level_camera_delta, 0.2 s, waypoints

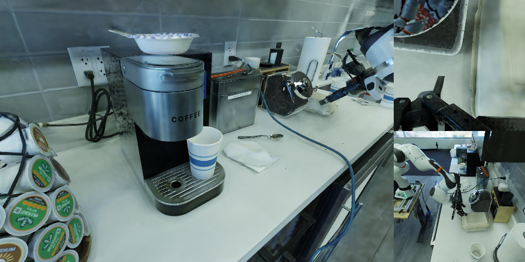R 600 311 851, -49 70 53, 73 0 68, 89. Camera 387, 1 49 87, 100 -1 0

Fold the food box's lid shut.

R500502497499499501500
